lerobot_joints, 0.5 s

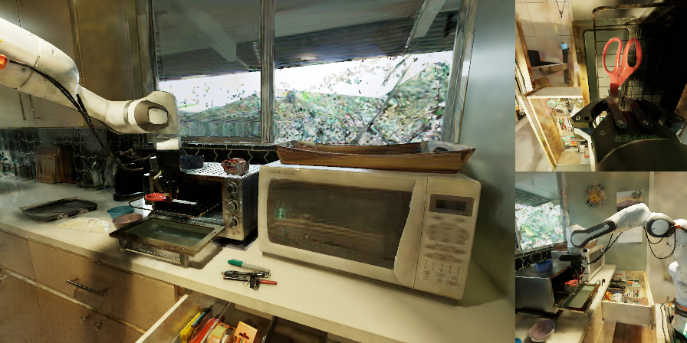R joints 28 19 -24 -91 7 110 88, 650 84 182, -1 -1 -100, 100 8 -1, 20. Camera 125 -546 410, 86 48 -17, 48 -88 0
{"j1.pos": 28.4, "j2.pos": 19.1, "j3.pos": -24.3, "j4.pos": -91.4, "j5.pos": 7.1, "j6.pos": 109.6, "j7.pos": 87.9, "grip.pos": 23}

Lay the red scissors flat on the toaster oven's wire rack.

{"j1.pos": 28.4, "j2.pos": 19.3, "j3.pos": -24.2, "j4.pos": -94.0, "j5.pos": 7.4, "j6.pos": 112.4, "j7.pos": 87.3, "grip.pos": 0}
